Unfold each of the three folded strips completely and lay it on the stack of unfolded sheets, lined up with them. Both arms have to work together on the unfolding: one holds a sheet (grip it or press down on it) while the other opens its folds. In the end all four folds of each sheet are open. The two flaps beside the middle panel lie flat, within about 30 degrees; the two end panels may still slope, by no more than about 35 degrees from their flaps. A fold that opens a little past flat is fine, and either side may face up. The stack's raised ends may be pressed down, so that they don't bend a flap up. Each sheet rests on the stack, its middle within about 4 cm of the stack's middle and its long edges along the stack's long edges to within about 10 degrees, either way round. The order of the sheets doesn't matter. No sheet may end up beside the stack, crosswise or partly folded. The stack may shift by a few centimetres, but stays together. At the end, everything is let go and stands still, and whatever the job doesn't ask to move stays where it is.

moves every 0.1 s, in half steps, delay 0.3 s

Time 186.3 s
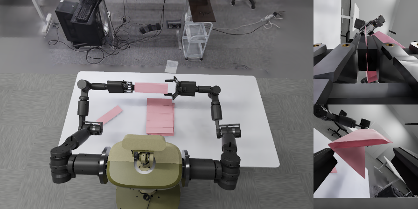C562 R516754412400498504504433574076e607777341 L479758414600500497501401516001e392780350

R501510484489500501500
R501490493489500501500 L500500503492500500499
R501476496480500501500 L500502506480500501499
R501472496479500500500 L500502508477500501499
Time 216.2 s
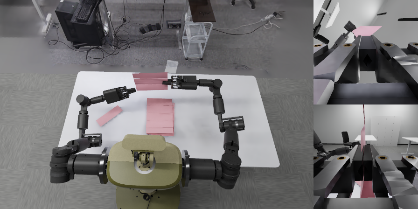C562 R516745417400499502502498600001e609765348 L468768416596476515472429565004e388794333

L501492496443520500500
L503482494471520511500
L503476494478520515500
L504476493478520515500
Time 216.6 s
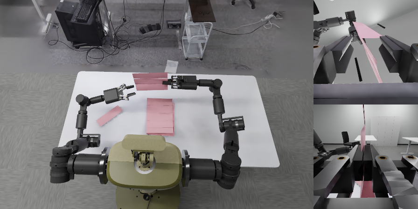C562 R516745417400499502502498600001e609765348 L469768416597478513482477596039e385792336

L504476493478520515500
L501476493478520515500
L511484497489512509500
L524492500
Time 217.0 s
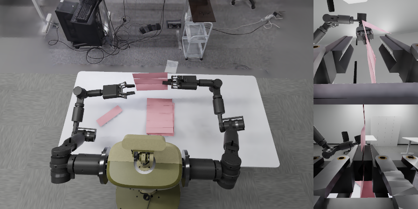C562 R516745417400499502502498600001e609765348 L470762414600490501498494600039e380784344

L530500500
L528498499
L526502504
L525504511
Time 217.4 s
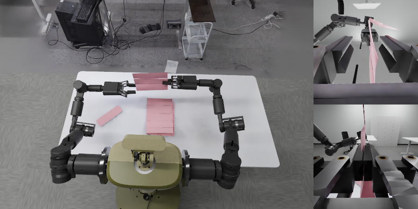C562 R516745417400499502502498600001e609765348 L473761414600494496504499600039e379779349

L516504509
L509508508
L506514511
L506514511
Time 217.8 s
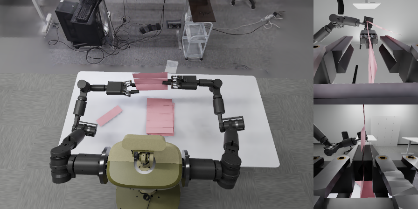C562 R516745417400499502502498600001e609765348 L478761415600494496504499600039e382779350

L506512508
L503506506
L501508501
L501512501
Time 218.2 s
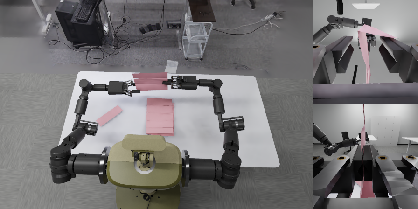C562 R516745417400499502502498600001e609765348 L479764417600494496503499600039e383777352

L501512501
L500512500
L500510500
L501508501
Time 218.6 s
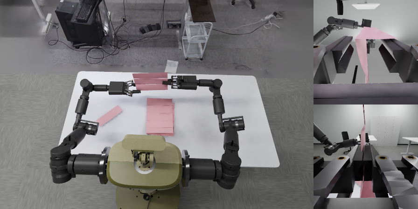C562 R516745417400499502502498600001e609765348 L480766418600494496504499600039e384777352

L501508501
L501508499500500500479
L500506497500500500479
L500504497500500500485
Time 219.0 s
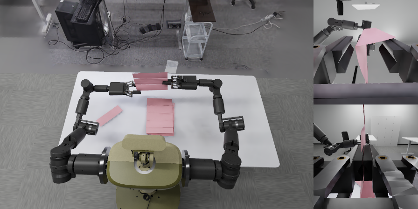C562 R516745417400499502502498600001e609765348 L480768418600494496504499600039e384777352

L501504496
L501504496
L500504497
L500504497500500500492
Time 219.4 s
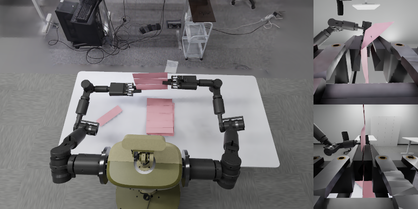C562 R516745417400499502502498600001e609765348 L480769417600494496504499600015e384778351

L500504497497500500492
L500504497497500500493
L500504497497500500500
L501504499496500502500
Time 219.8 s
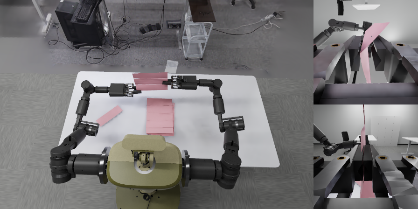C562 R516745417400499502502498600001e609765348 L480770416600494496504500600006e384779351

L501506499
L500504497497500500500
L500504497496500499500
hold
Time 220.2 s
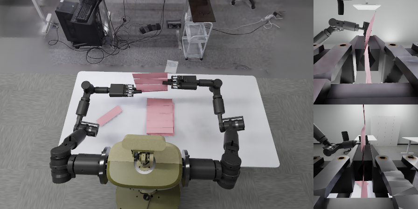C562 R516745417400499502502498600001e609765348 L480770416600495496504502600005e384779350

L500502500500500500495
L500502500500500500495
hold
hold
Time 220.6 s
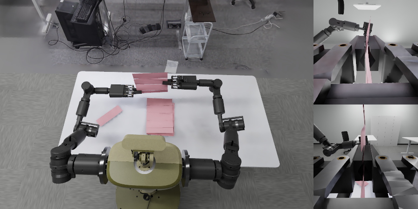C562 R516745417400499502502498600001e609765348 L480771416600494496504503600003e384780350

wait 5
L500500500500500500521
L500500500500500500521
L500500500500500500519
L500500500500500500506
hold
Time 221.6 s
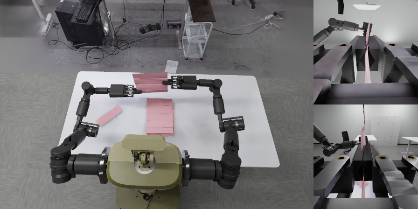C562 R516745417400499502502498600001e609765348 L480771416600494496504503600017e384780350

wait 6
L469502502e483496501
L412506505e455488500
L398504505e448486498
L446500503e472492499
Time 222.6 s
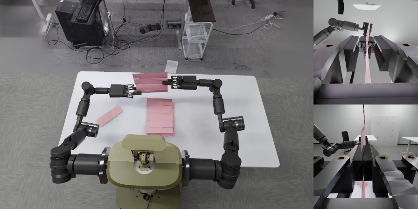C562 R516745417400499502502498600001e609765348 L478771415600494496504503600022e382779350

L489498501
hold
hold
hold
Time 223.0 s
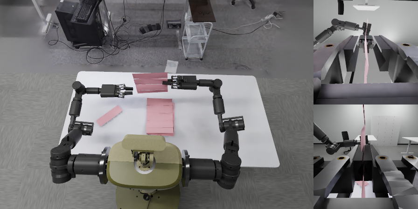C562 R516745417400499502502498600001e609765348 L465772416600495497503503600022e376778350

L500496500503500500500e500500500
L500480500517500499500e503498503
L501462501534500498500e507494507
L503444500548500497500e510492509
L501430499559498497500e512490511
L500422497568498496500e515488513
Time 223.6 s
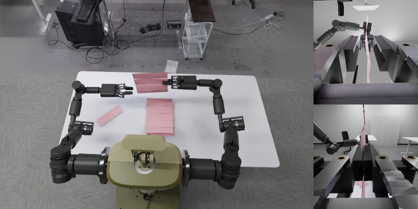C562 R516745417400499502502498600001e609765348 L465768416600494496504491599022e377777350

L498418496573496496500e516484515
L496414496576496496500e518484516
L494418495576496496500e519480517
L494420492576494496500e518482516
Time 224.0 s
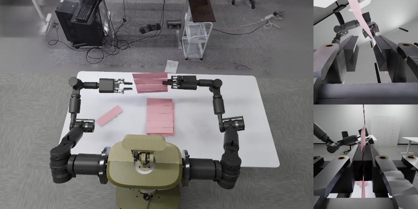C562 R516745417400499502502498600001e609765348 L465752416600494495501443582022e380774353

L494428492569494498500e516484512
L493438493561494498500e515482513
L493450493551496497500e512486511
L494464495538496499500e509490508
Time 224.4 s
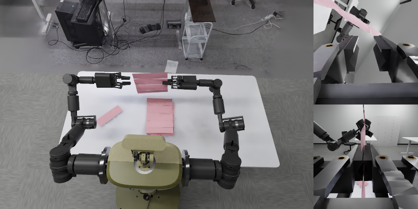C562 R516745417400499502502498600001e609765348 L464736414600494495497408540022e383771356

L497478497521496500500e504494504
L499492499508498500500e501498501
hold
hold
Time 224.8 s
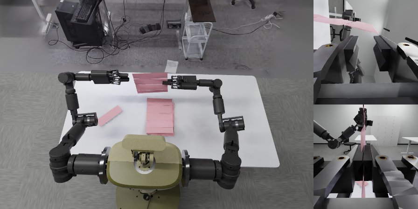C562 R516745417400499502502498600001e609765348 L463728413600495496495401512022e385769357

hold
hold
L500500500475502501477
L500500500450504501477
L500498500446504500486
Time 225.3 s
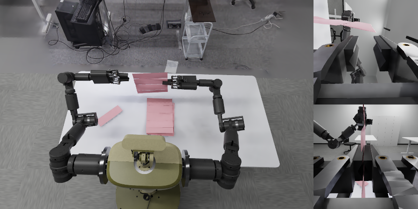C562 R516745417400499502502498600001e609765348 L462727413600495497495401511022e385769358

L500500500445502501500
L506494505461498511500
L510488509478496521500
L511482512484496523500
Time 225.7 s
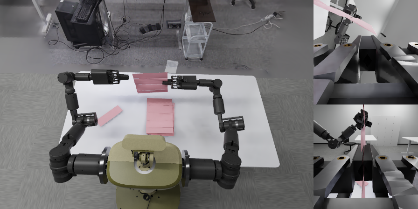C562 R516745417400499502502498600001e609765348 L463727413600494496497413549000e385767358

L511482512483496522500
L509482511483494522500
L509484511483494522500
L512484511483496522500
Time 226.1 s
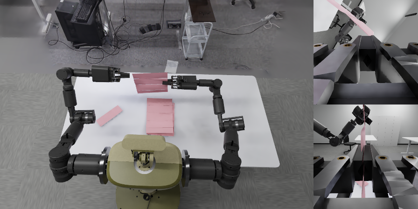C562 R516745417400499502502498600001e609765348 L465724415600509499508422562000e382760362

L512482511483496522500
L510490507491498513500
L511500502
L510506501
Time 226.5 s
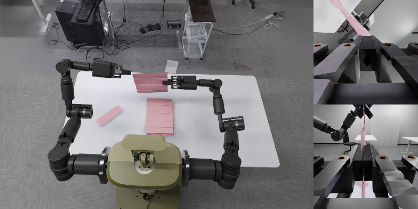C562 R516745417400499502502498600001e609765348 L467721417597525500517434573000e381750366

L508506500
L508506500
L510504498
L508504500
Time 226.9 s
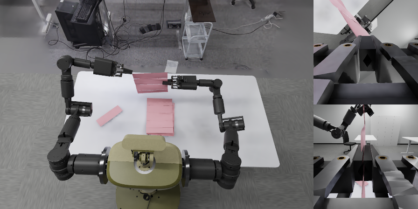C562 R516746417400499503503498600001e609765348 L469721418596528500518435574000e382746368

L506504500
L504502498516502501500
L503500497533504500500
L503502497537504501500
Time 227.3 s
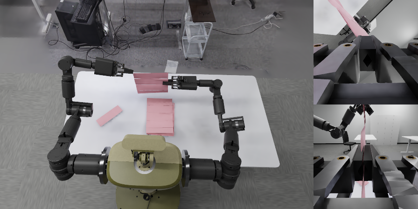C562 R517746417400500503503499600001e609765348 L470721418596527501518434573000e382747367

L501502499536504502500
L501500499537504501500e490514493
L501500499535504500500
L501502499534504501500
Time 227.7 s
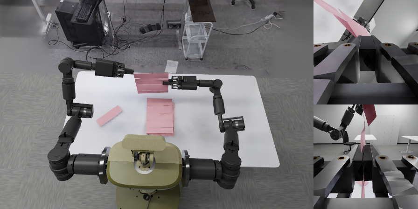C562 R516746417400500503503499600001e609765348 L470721417596527505520418553000e382750366

L503502497536504502500
L503502497536504502500
L501502496536504502500
L501502496536504502500
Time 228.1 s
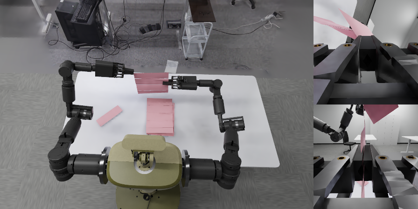C562 R516746417400500503503499600001e609765348 L470721417596525510522406528000e381753365

L503502497534504501500
L503502497534504501500
L501502496534504504500
L501502496534504504500
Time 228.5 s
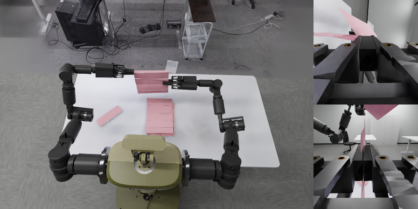C562 R516746417400500503503499600001e609765348 L471720417596524514524403501000e381756364

L501502496536504502500
L503504497536502502500
L503504497534502504500
L501504496534504504500
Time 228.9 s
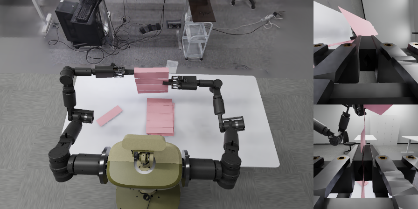C562 R516746417400500503503499600001e609765348 L471720416596522518526407474000e381760362

L503502494534504504500
L503502494533502503500
L501504496534502504500
L503504497519502503500
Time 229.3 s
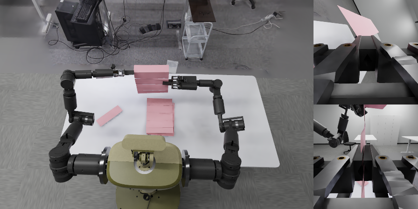C562 R516746417400500503503499600001e609765348 L471721416596519521527418450000e381763361

L501502499
L501502499
L503502497
hold
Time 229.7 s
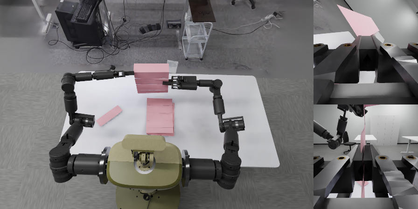C562 R516746417400499503503499600001e609765348 L471721415596517523528427437000e381766359

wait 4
L490502499
L477504498
L473504500
L485502502536506508540
L497502500572512516540
L500500500580514518534
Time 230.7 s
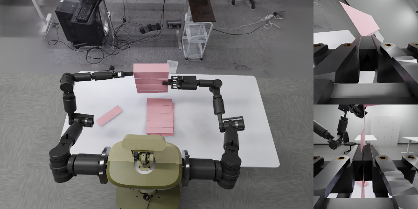C562 R516746417400499502502499600001e609765348 L468721415596518522528427438000e380766359

L500500500580514518515
L501506499553514504500
L503512497524516492500
L501516499516518488500
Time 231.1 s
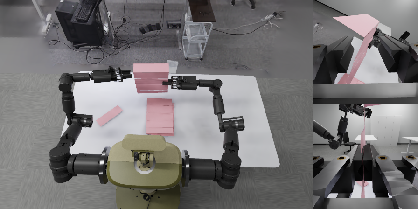C562 R516746417400499502502499600001e609765348 L467722415596517523526479406038e378767358

L503514497518520486500
L503516497515518486500
L504516496515518486500
L503514497518518486500
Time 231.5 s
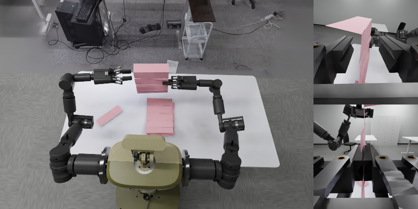C562 R516746417400499502502499600001e609765348 L468725414599507512512496401038e380769357

L503514497518518486500
L514506496510510492500
L524498497
L528498499
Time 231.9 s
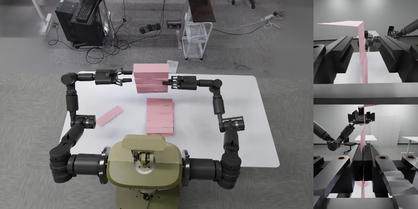C562 R516746417400499502502499600001e609765348 L468728414600497499499509400038e383770357

L528498499
L526496504497502500500
L522494512
L515492511
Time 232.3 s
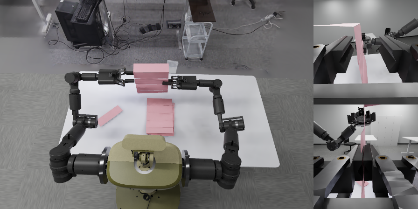C562 R516746417400499502502499600001e609765348 L474728413600496497498509400038e386769358

L509490514497500500500
L510486519
L506478514497500500500
L500472506497500500500
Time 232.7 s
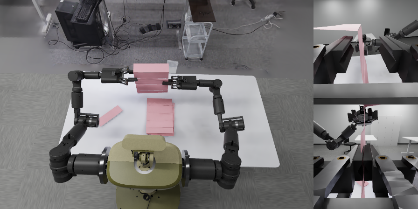C562 R516746417400499502502499600001e609765348 L477726415600496496497507400038e388767359

L497474503497500500500
L499482499497500500479
L500488494496500499479
L500488492501500499475
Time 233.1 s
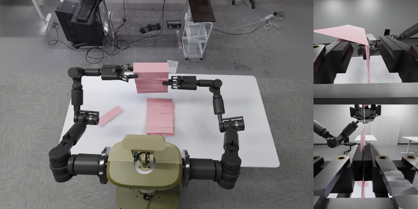C562 R516746417400499502502499600001e609765348 L478722417600496497497505400038e388763361

L500486492507500501493
L498490496506500500489
L500496500503500500493
hold
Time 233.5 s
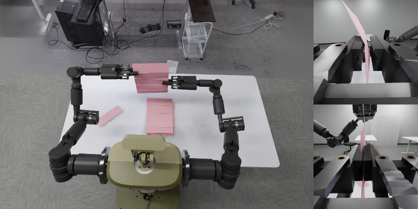C562 R516745417400499502502499600001e609765348 L478719416600496497497505400006e388762362

hold
hold
hold
hold
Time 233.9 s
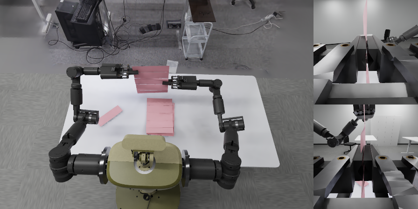C562 R516745417400499502502499600001e609765348 L478718416600496497497507400002e388762362

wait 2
L500500500500500500540
L500500500500500500540
L500500500500500500540
L500500500500500500540
L500500500500498500537
L500500500500500500527
L500502500500500500513
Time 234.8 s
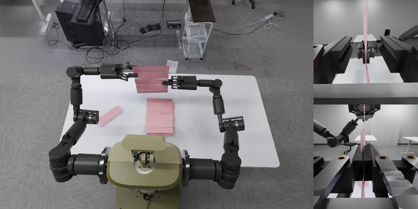C562 R516745417400499502502499600001e609765348 L478718416600496497497507400050e388762362

hold
hold
hold
hold
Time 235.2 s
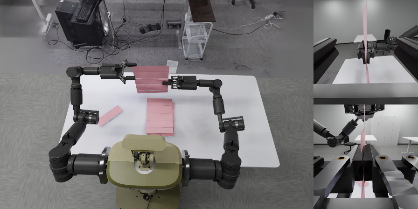C562 R516745417400499502502499600001e609765348 L478718416600495497497508400076e388762362

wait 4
L449506505499500501500e470494500
L353510508e418484496
L330504503e406480491
L411498498e452488494
L480498498
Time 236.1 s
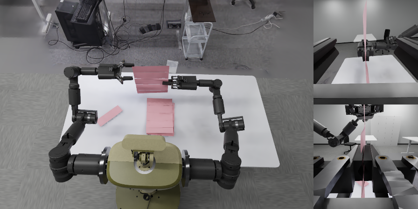C562 R516745417400499502502499600001e609765348 L464720417600496497497506400076e383761362

hold
hold
hold
hold
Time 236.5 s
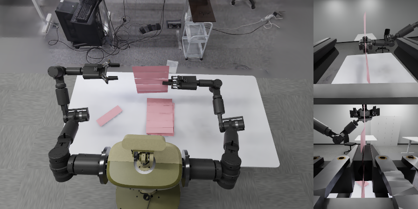C562 R516745417400499502502499600001e609766348 L453719417600496497498506400076e374759361

R501504499497500500499e503504497
R501514499490502499499e503508494
R506528497481502497499e504516490
R508546497473502494499e504520487
R511558494466504493499e505524483
R514570491460504494499e507532477
R515580489454506494499e507534474
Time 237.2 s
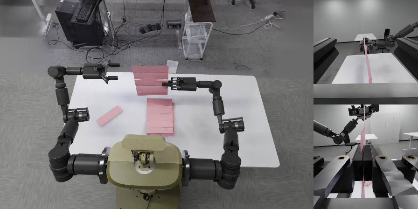C562 R516751416400501503503512599001e610768346 L453719417600496497498507400076e374759361

R516586485449508491499e508536470
R519592482446508491499e508536467
R522596482444510490499e508536464
R523598478441512490499e509536463
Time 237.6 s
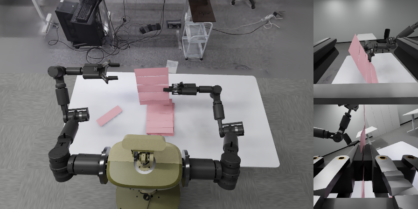C562 R519766413400508505509545589001e611775341 L453719417600496497498507400076e374759361

R524598473443512492499e509536460
R525598469444512490499e509534460
R525594469444514490499e509530460
R525588469449514491499e508528461
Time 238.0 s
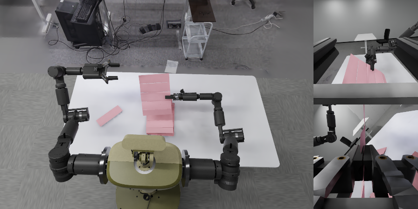C562 R524787409402517508519577561001e613782333 L453719417600496497498507400076e374759361

R524580468454512491499e507524463
R522570469459512492500e505522467
R520560472463512493500e506518470
R517550478470510494500e506514476
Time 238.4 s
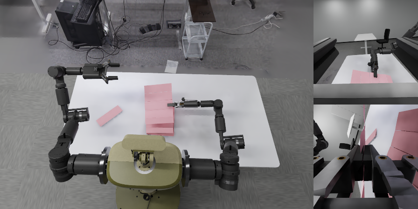C562 R529805402404527509529593525001e614788326 L453719417600496497498507400076e374759361

R512536484480508495500e505510483
R507520490489504498500e502506489
R504508496e500502497
hold
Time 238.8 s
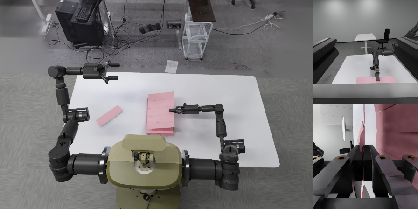C562 R532815397406533509533594501001e615791321 L453719417600496497498507400076e374759361

hold
hold
hold
R500512500
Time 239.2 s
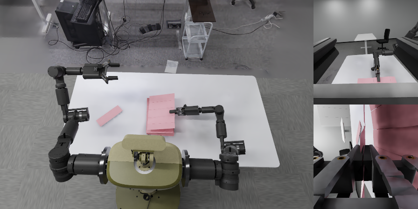C562 R533816397406534509534594499001e615792320 L453719417600496497498507400076e374759361

R500524500
R500528500
R499524499
R499520499
R500520500
R500512500
